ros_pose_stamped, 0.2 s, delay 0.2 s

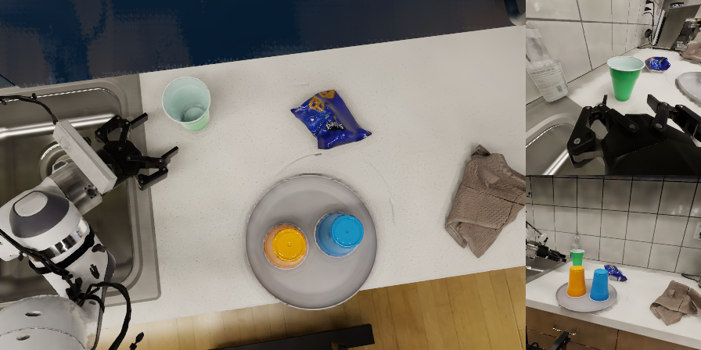R 704 183 66, 53 -77 -34, -82 -57 0, 87. Camera 441 23 907, 18 -3 -98, -14 -99 0
pose: {position: {x: 0.7038, y: 0.1826, z: 0.0662}, orientation: {x: 0.725, y: -0.379, z: 0.509, w: 0.268}}
gripper: {position: 0.0867}

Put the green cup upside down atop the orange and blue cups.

pose: {position: {x: 0.7410, y: 0.1264, z: 0.0388}, orientation: {x: 0.727, y: -0.381, z: 0.506, w: 0.264}}
gripper: {position: 0.0852}
